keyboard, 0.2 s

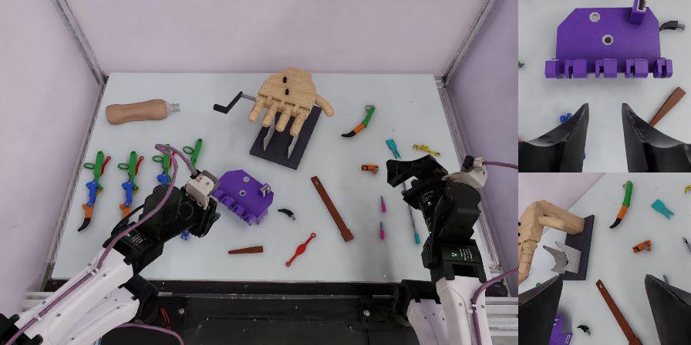R 319 745 434, 2 26 97, 75 63 -19, 86. L -129 843 392, 55 52 65, 76 0 -64, 33. Camera 958, -1 86 51, 100 1 0

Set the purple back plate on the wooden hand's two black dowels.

L> d9 f5 w10 i1 x1
